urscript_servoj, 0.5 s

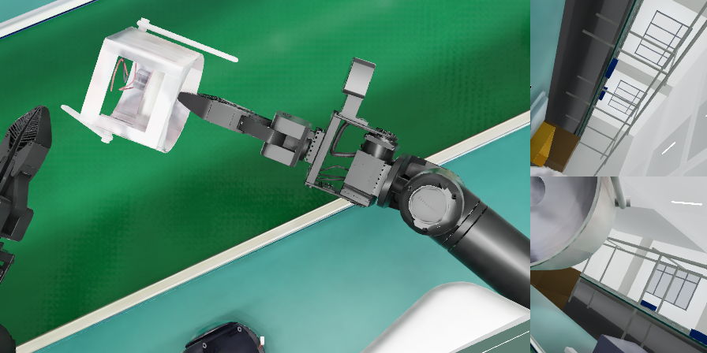R joints -3 -18 22 -97 -79 15 16, 513 9 257, 72 69 8, 35 -25 -90, 4. L joints -12 25 -4 -75 47 10 -51, 574 191 250, 67 -73 11, -69 -56 45, 0. Camera 183 50 1055, 23 -11 -97, -42 -91 0
servoj([-0.0553, -0.3100, 0.3896, -1.6870, -1.3854, 0.2675, 0.2874]) # right
rq_move(245) # right
servoj([-0.2105, 0.4439, -0.0676, -1.3131, 0.8278, 0.1784, -0.8911]) # left
rq_move(255) # left

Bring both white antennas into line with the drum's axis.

servoj([-0.0638, -0.3364, 0.4191, -1.6905, -1.4147, 0.2344, 0.2786]) # right
rq_move(255) # right
servoj([-0.2039, 0.2862, -0.1791, -1.2024, 0.7218, -0.0025, -0.8550]) # left
